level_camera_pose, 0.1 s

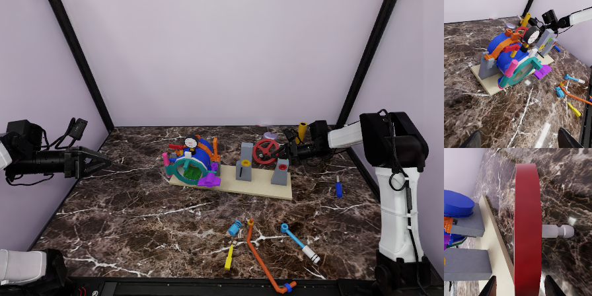R 201 591 637, -89 41 20, 45 81 38, 42. L -339 413 443, 83 37 41, 54 -42 -73, 70. Camera 634, -1 65 76, 100 2 0
R550648409411541520545581538042 L415603361583537541554458427070

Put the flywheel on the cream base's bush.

R550649409412542521547581535042
